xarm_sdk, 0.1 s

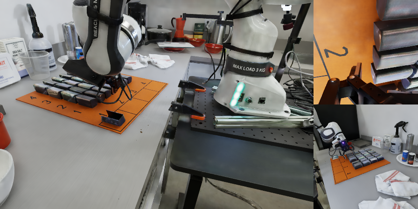R 481 32 40, 19 -39 -90, 97 -8 23, 88. Camera 94 594 350, 25 -83 -50, -95 -32 5
arm.set_servo_cartesian([481.0, 31.8, 39.9, 165.5, 21.5, 80.1])
arm.set_gripper_position(844)

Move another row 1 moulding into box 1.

arm.set_servo_cartesian([490.3, 36.4, 34.6, 163.7, 21.1, 79.5])
arm.set_gripper_position(850)
